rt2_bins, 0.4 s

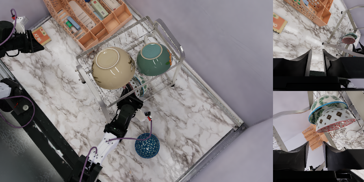R 431 -91 167, 77 46 -45, -50 -1 -87, 41. L 250 324 241, 75 -5 -65, 42 -73 54, 35. Camera 222 -401 1592, 16 19 -97, 75 -66 0

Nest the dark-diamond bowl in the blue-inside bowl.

0 130 130 121 129 131 126 132 128 128 128 128 128 128 148
